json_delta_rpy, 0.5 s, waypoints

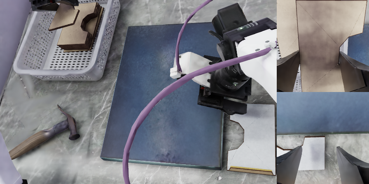R 297 -155 61, 5 41 -91, 100 -4 4, 62. L 536 273 176, 54 -26 -80, -7 -96 27, 67. Camera -19 -189 717, 43 33 -84, 13 -95 -30

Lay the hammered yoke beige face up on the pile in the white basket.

{"right": {"position": {"x": -8.6, "y": -5.7, "z": -32.6}, "rotation": {"roll": -7.0, "pitch": 3.3, "yaw": 2.6}}, "left": {"position": {"x": 24.5, "y": 44.3, "z": -21.1}, "rotation": {"roll": 11.0, "pitch": -0.4, "yaw": 2.8}, "grip": 0.31}}
